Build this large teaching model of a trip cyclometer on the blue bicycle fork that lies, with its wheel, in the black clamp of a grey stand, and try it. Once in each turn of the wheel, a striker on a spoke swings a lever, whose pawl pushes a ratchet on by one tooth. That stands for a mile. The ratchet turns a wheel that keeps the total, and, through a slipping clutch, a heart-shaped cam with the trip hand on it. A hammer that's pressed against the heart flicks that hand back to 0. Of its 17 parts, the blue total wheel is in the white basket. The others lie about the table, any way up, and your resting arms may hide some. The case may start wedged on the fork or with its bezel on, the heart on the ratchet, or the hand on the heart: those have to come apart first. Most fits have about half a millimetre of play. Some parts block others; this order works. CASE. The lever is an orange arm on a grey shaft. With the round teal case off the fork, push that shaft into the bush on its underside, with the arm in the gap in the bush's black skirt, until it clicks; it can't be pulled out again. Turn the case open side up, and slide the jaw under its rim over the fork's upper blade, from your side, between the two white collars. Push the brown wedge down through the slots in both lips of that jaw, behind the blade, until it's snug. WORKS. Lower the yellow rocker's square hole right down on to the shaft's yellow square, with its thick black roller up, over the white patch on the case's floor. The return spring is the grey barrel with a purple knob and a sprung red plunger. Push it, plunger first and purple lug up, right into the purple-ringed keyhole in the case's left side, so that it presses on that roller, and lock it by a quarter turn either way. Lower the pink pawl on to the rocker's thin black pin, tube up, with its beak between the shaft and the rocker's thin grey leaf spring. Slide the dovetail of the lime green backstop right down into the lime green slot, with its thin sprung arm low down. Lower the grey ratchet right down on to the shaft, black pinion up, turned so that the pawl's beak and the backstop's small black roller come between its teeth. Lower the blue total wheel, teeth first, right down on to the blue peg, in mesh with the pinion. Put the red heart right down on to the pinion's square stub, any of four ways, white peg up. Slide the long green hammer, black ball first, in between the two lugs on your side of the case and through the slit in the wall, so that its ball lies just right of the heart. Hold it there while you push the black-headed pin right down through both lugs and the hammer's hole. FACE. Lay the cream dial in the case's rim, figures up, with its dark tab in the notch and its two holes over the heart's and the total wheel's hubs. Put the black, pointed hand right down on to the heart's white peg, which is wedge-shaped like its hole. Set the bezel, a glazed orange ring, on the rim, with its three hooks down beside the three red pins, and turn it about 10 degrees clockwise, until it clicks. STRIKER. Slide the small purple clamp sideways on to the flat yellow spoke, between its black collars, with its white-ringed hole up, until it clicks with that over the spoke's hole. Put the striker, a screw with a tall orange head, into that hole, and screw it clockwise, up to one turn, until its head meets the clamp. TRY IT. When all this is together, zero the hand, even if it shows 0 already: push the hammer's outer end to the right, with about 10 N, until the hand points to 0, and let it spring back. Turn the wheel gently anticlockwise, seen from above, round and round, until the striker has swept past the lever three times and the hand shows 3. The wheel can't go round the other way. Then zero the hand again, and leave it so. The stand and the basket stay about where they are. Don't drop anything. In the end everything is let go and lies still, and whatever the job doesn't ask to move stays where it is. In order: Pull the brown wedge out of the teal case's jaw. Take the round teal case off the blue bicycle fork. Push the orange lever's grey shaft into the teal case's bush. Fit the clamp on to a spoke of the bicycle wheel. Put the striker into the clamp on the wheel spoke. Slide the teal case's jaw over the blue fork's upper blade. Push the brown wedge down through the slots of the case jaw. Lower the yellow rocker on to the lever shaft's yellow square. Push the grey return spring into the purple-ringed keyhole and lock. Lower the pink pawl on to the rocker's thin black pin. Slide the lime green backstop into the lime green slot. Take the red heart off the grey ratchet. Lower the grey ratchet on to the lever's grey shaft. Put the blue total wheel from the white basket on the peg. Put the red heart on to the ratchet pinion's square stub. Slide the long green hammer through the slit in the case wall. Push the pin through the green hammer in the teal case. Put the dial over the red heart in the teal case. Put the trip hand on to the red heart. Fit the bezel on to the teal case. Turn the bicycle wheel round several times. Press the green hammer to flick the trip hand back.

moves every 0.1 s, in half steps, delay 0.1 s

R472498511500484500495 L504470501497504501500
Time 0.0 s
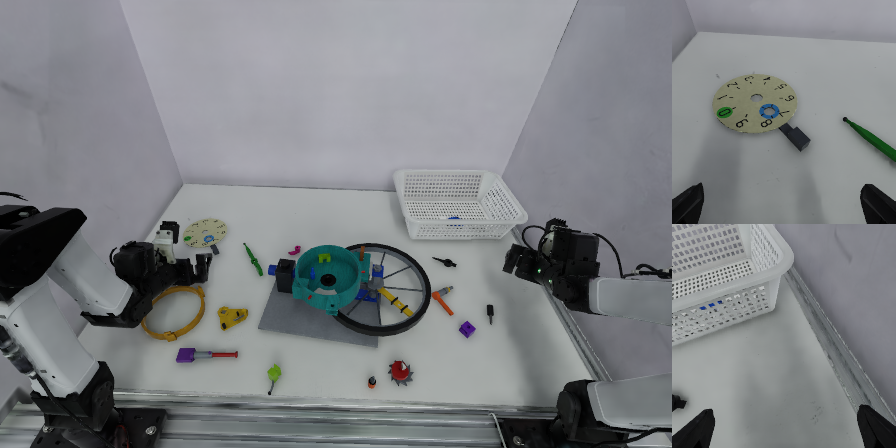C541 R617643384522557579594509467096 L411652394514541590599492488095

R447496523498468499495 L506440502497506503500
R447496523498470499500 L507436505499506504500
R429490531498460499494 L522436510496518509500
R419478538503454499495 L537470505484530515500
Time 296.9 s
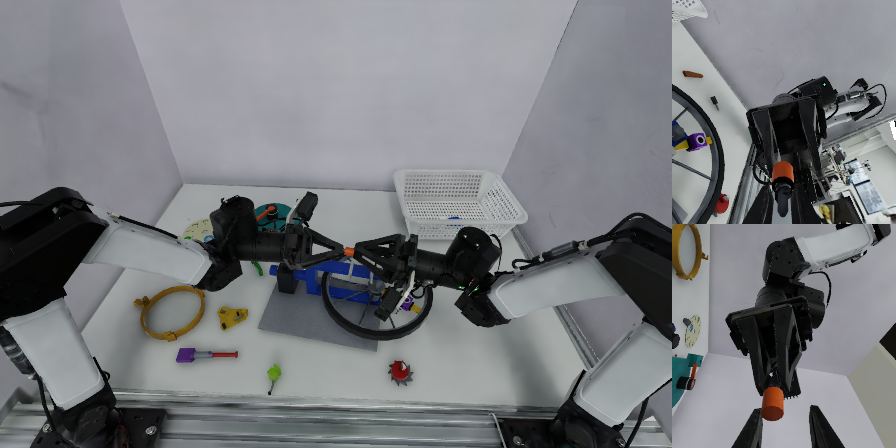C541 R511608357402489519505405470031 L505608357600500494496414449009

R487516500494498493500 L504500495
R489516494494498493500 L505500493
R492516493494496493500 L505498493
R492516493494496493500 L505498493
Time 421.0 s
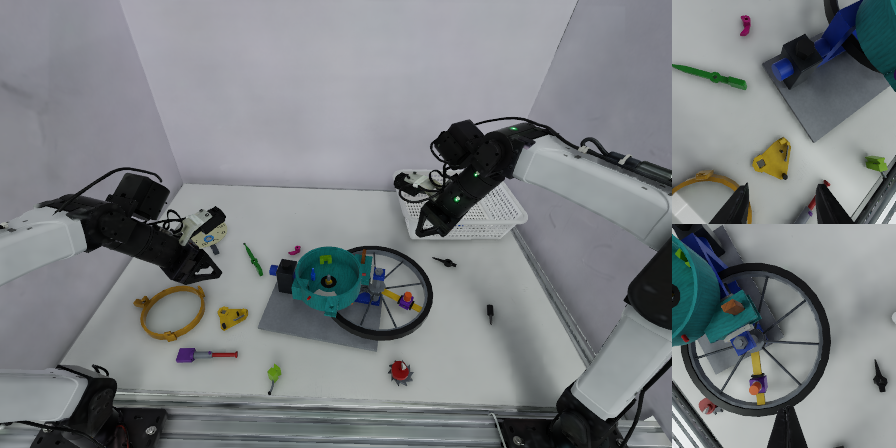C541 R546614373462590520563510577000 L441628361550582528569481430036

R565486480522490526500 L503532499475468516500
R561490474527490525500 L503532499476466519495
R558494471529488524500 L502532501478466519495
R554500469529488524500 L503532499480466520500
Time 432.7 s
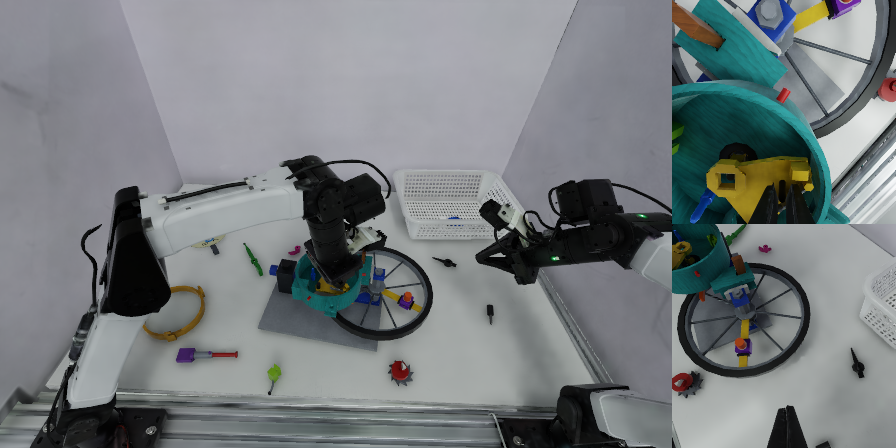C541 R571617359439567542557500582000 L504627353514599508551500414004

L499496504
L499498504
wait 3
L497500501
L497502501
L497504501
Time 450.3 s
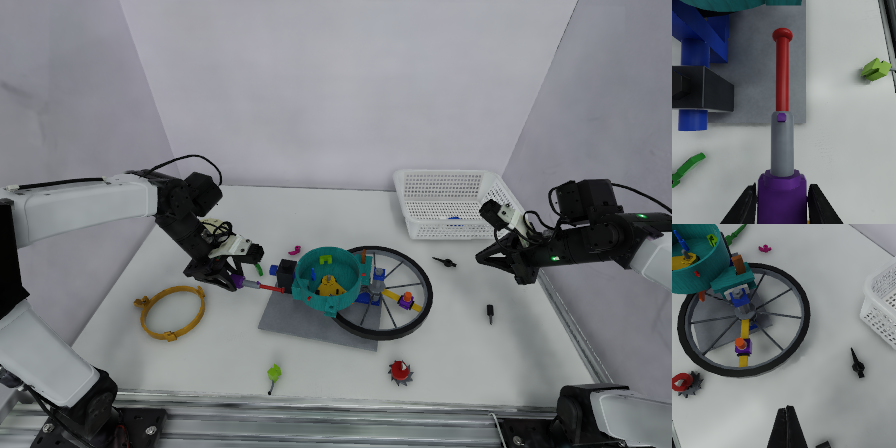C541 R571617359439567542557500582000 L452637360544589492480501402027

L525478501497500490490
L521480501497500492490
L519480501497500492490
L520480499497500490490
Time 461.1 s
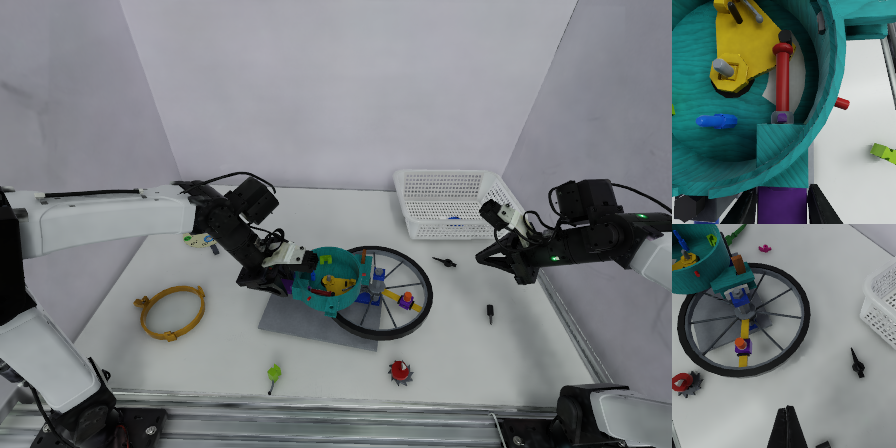C541 R571617359439567542557500582000 L479634355548587502480513403027

L502500505554498488490
L502500507554500488490
L502500507554500486490
L502498507556502487490
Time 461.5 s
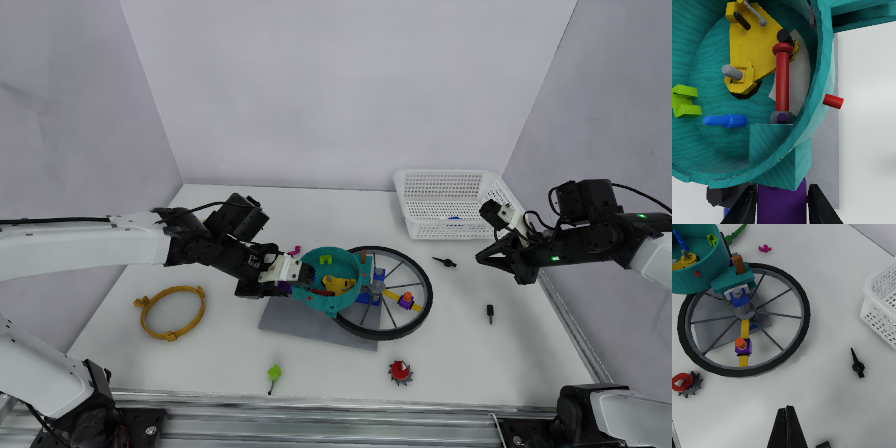C541 R571617359439567542557500582000 L479634355552582525482539410027

L502498507556502487490
L502496507558502488490
L502496507558502488490
L502496507558504488490
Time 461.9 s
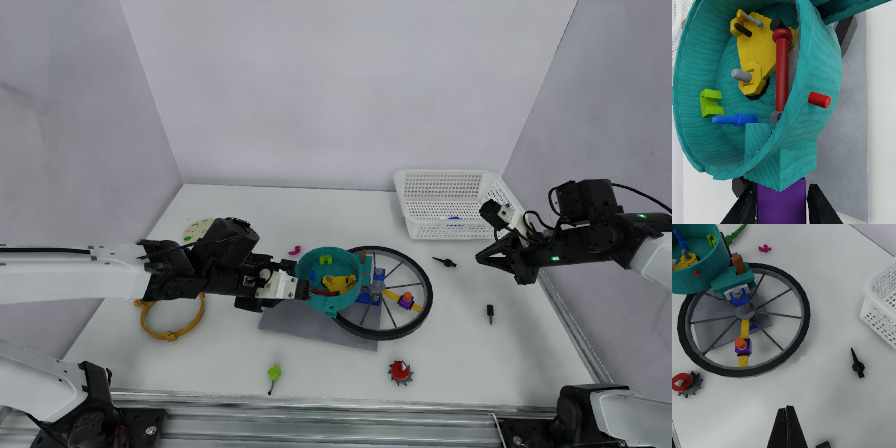C541 R571617359439567542557500582000 L479634356556570545485562423027

L502496507557504490490
L502494505557504490490
L500494504557502490490
L500494504560502488490
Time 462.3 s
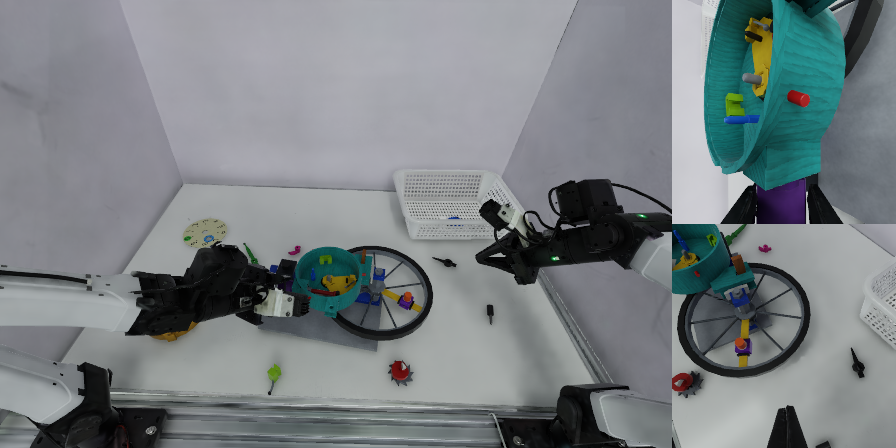C541 R571617359439567542557500582000 L479633356559553561489580442027

L500494504560502488490
L500492504560502488490
L499486504560504488490
L499484504558504488490
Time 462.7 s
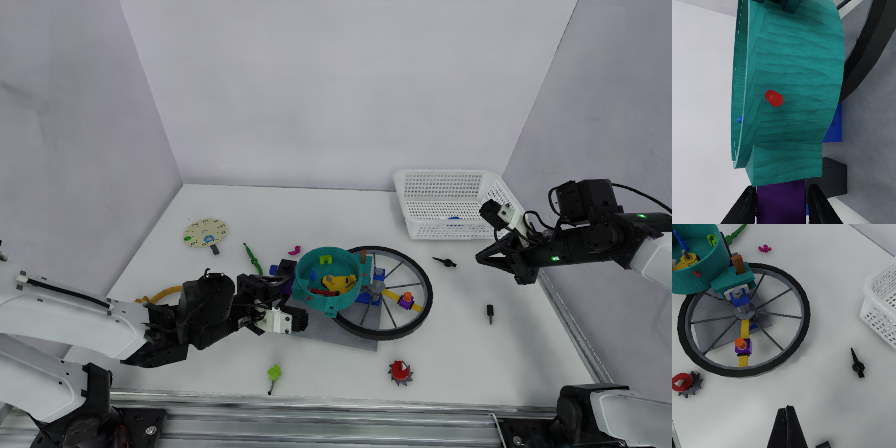C541 R571617359439567542557500582000 L479633356561530573494594466027

L499484504557504490490
L499484502541502492490
L499484502527502497490
L499492502510502502490
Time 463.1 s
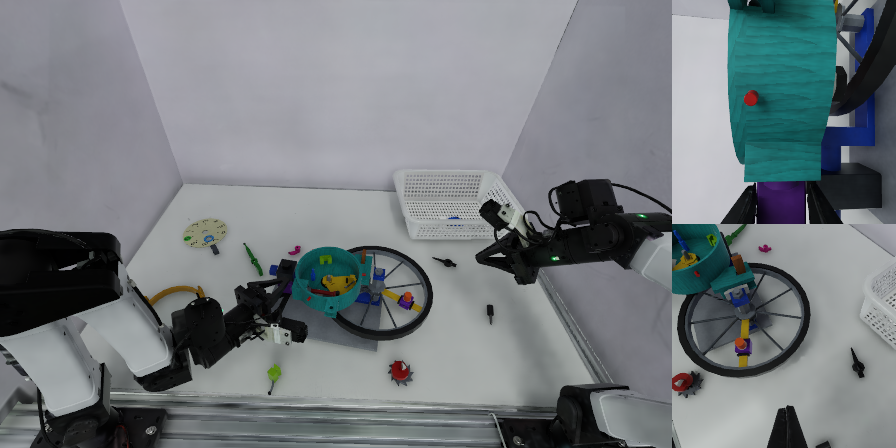C541 R571617359439567542557500582000 L479632356562508578499600491027

L499496502505504504490
L499498502503504503490
L499498502503504503490
L500500500502502501514
L501502498500500500510
L490500486498500499509
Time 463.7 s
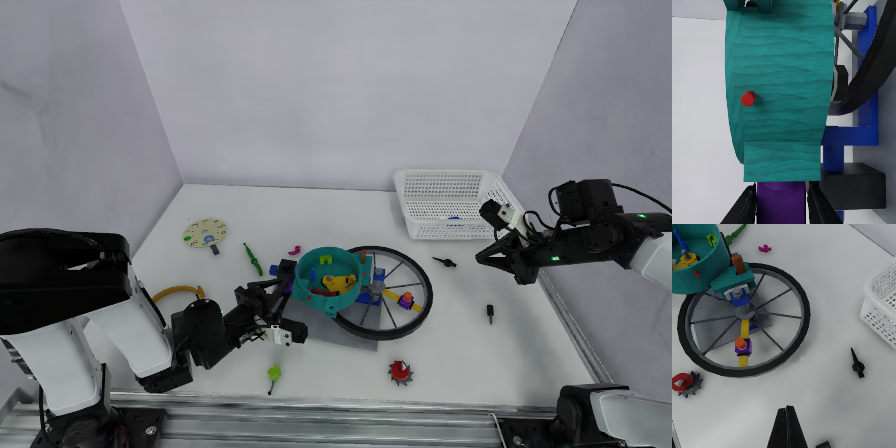C541 R571617359439567542557500582000 L479633356562507578498600492032

L476496478
L474494479
L463494480501492498500
L461494485500490496500
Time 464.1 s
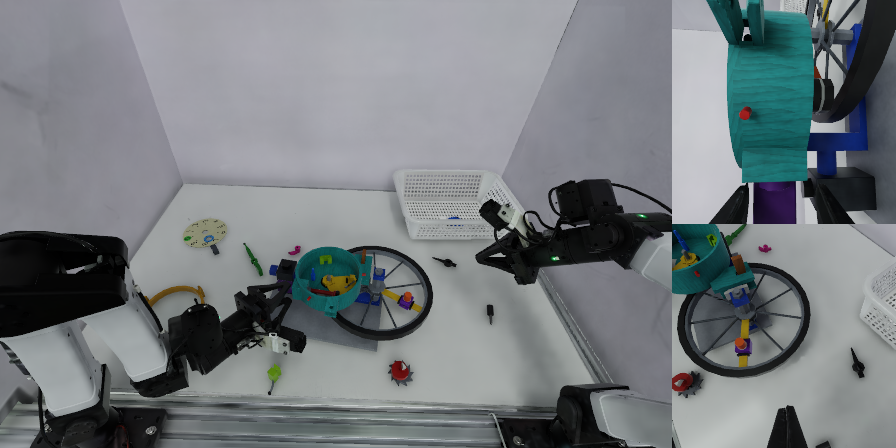C541 R571617359439567542557500582000 L479633352565508575497600492037

L458492486500490496500
L461482490501488492500
L462476492502488490500
L464478493502488490500
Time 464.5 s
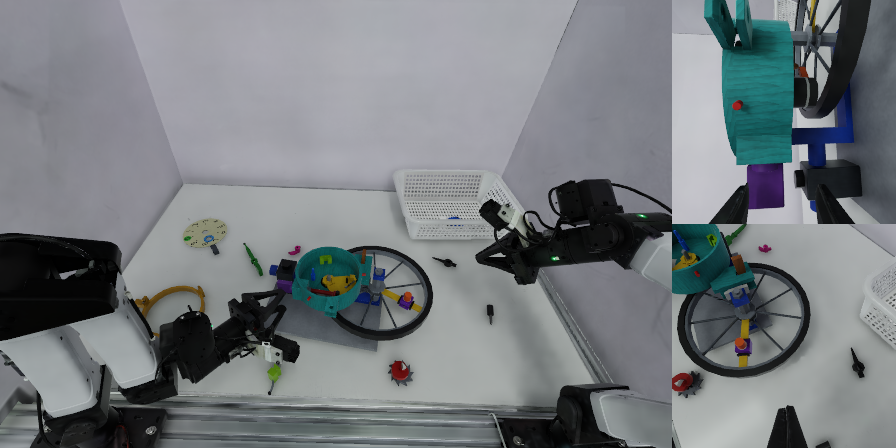C541 R571617359439567542557500582000 L477634348566510574495599491037

L462484494501488492500
L463486497501488492500
L468484501501488492500
L473482505502488490500
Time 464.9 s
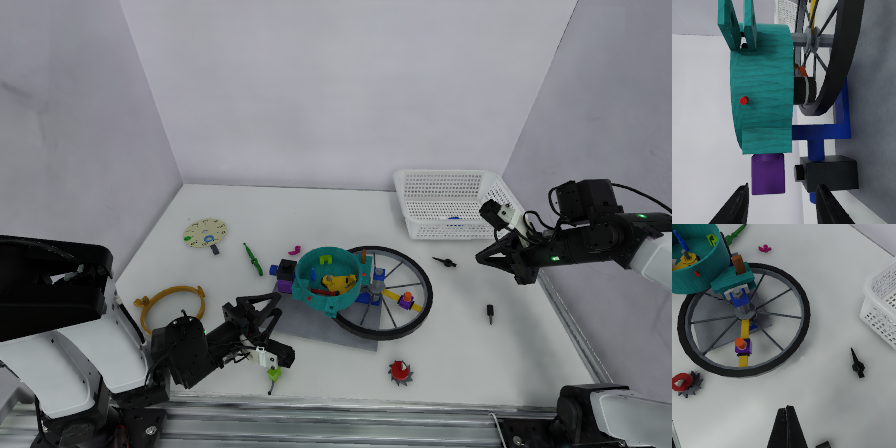C541 R571617359439567542557500582000 L475634346566510574494599491037

L474480507502488490500
L476484508501488492500
L476484508501488492500
L476484506501488492500
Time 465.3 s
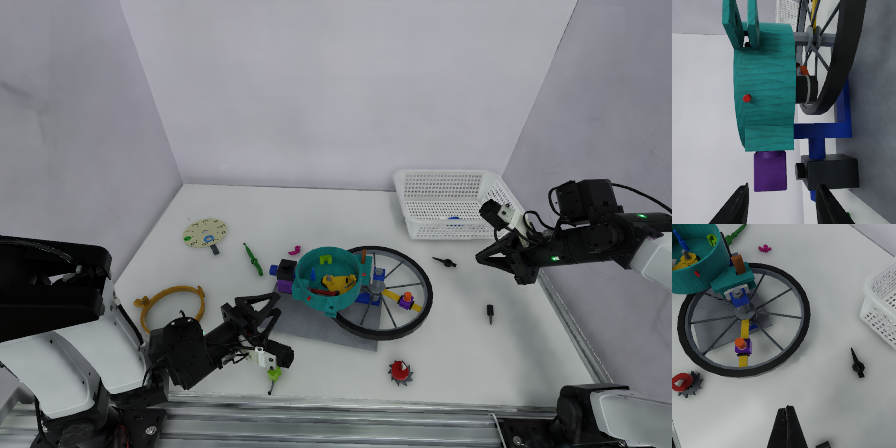C541 R571617359439567542557500582000 L475634346566510575495600492037

L479486505501490492500
L486490503500494494500
L492492503500496494500
L499488502500498494500
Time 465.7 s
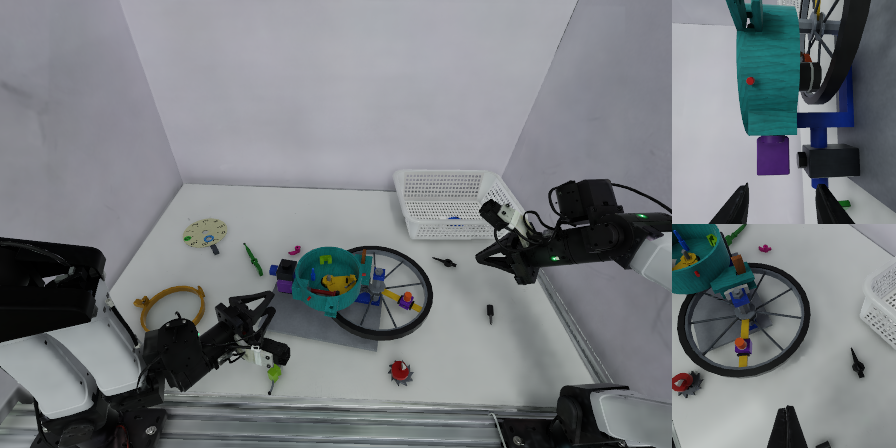C541 R571617359439567542557500582000 L472633347562509578496600492037

L501488503500500494500
L502488501500500494500
L503492499
L503496499
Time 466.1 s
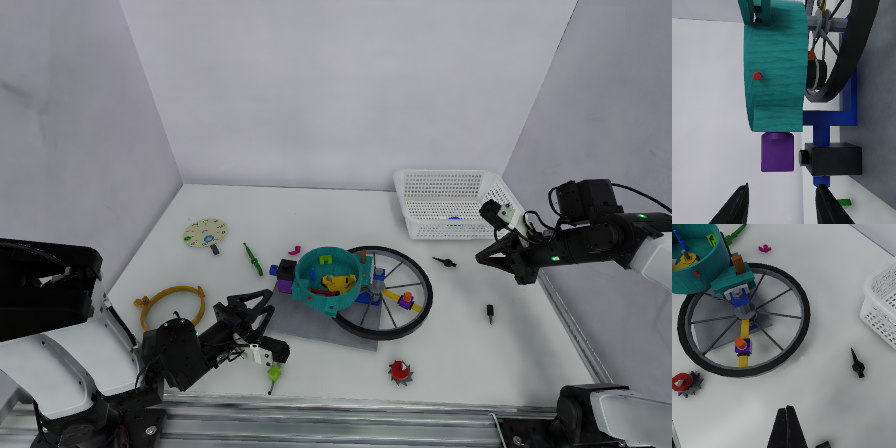C541 R571617359439567542557500582000 L472632347562508578498600492037

L503496499
L502496501
L502496501
L503496499
L503496499
L502496501
L502496501
L502496501
L502496501
L525490484496500499495
L551484468491500501495
L573480455486500503500
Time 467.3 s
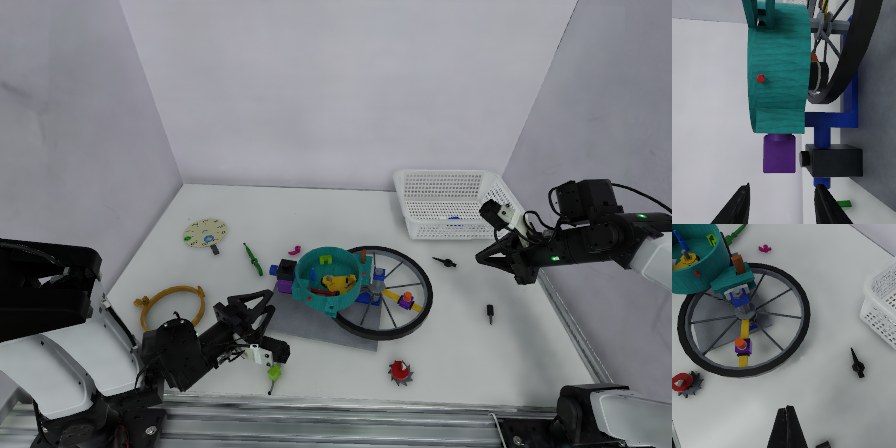C541 R571617359439567542557500582000 L473630346563506578501600492034

L552510470484496515500
L540524472482490532500
L536524467480488542500
L559492473479490539500
